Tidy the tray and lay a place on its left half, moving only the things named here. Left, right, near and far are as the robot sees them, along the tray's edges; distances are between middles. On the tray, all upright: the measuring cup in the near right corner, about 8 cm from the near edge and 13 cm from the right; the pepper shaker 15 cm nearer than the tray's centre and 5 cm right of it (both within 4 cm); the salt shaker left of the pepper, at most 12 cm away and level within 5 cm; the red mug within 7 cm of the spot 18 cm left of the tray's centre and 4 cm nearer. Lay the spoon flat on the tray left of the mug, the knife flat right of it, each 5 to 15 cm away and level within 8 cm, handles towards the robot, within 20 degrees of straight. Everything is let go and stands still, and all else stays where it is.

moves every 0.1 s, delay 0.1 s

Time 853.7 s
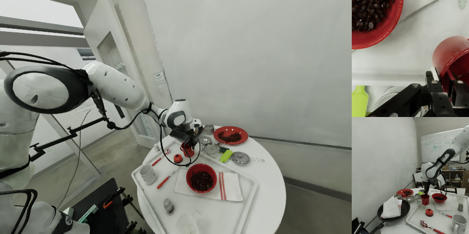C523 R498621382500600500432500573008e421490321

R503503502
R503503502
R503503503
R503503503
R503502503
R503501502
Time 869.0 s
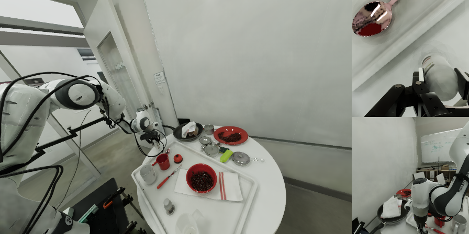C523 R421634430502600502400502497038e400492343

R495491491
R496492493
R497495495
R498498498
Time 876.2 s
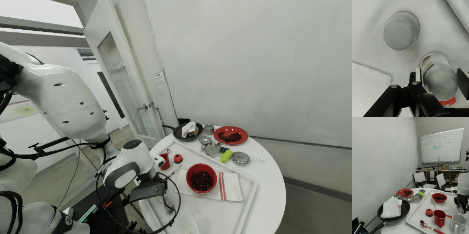C523 R443639330500600501400501496049e409473307

R500499499500500501509
hold
hold
hold
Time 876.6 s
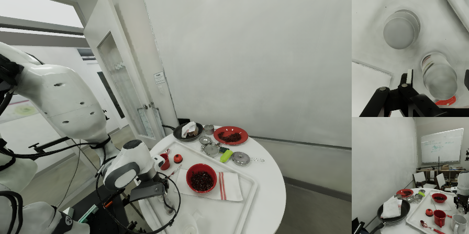C523 R443639330500600501400501496063e409473307

hold
hold
hold
hold
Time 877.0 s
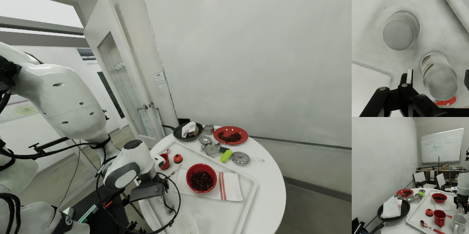C523 R443639330500600501400500497063e410473306

R500493500
R500487500
R500477499
R500469498
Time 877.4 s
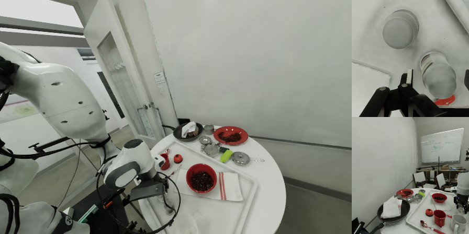C523 R443638330499600501400499497063e409472305

R500459497
R497452496
R498442496
R499434497
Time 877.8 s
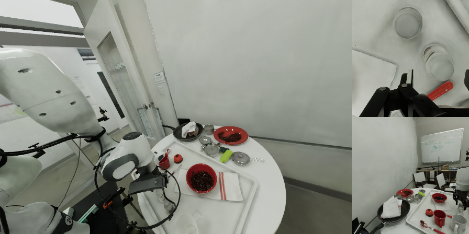C523 R445628331499600501400499496063e401466299

R508433502
R516434506
R517449508
R516464509
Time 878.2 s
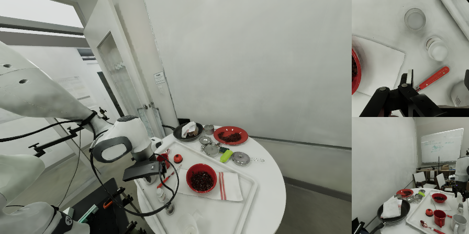C523 R448610332499600500400499496063e384459295

R509481508
R503493506
R500499505
R499501505
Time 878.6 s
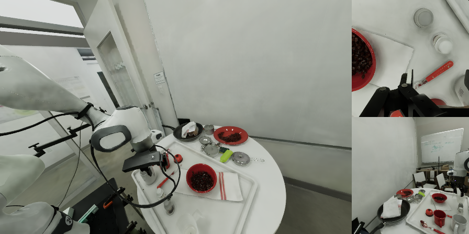C523 R452603333501600499400501496063e378458294

R499500505
R499500505
R500500505
R500500504
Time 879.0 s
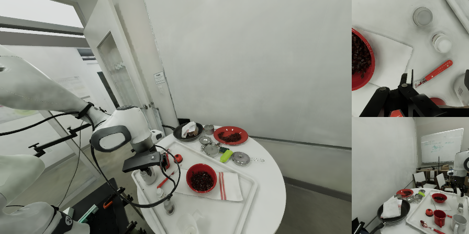C523 R452603333500600500400500496063e378458294

R500501504
R500501503
R500501502
R500501502
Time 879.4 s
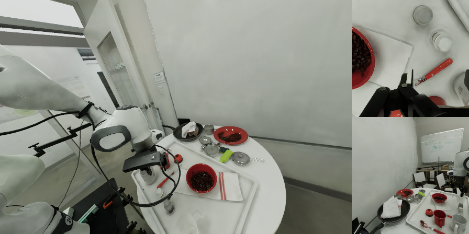C523 R452603334500600501400500496063e378458294

R500501502
R500501502
hold
hold
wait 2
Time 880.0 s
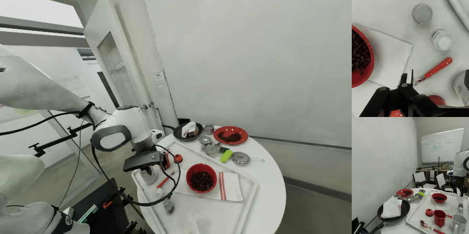C523 R451603334500600501400500496063e378458294

hold
hold
hold
hold
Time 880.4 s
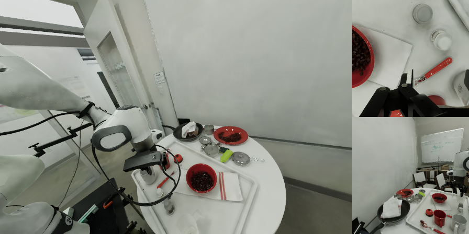C523 R451603334499600501400499496063e378458294

hold
hold
hold
hold
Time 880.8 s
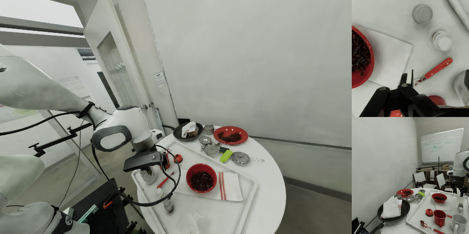C523 R452603334499600501400499496063e378458294

hold
hold
hold
hold
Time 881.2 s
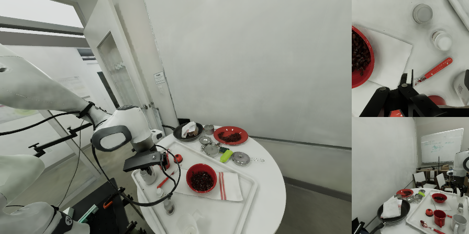C523 R452603334499600501400499496063e378458294

done
